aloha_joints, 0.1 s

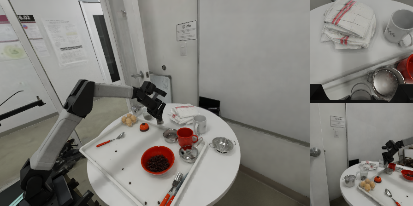R joints 1 141 116 -26 7 12, 593 -5 136, 63 -11 -77, -23 -97 -5, 37. Camera 135 -518 575, 59 68 -44, 69 -70 -15
[0.009, 2.469, 2.031, -0.455, 0.118, 0.214, 0.50]

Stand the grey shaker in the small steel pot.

[-0.040, 2.472, 2.021, -0.517, 0.192, 0.282, 0.00]
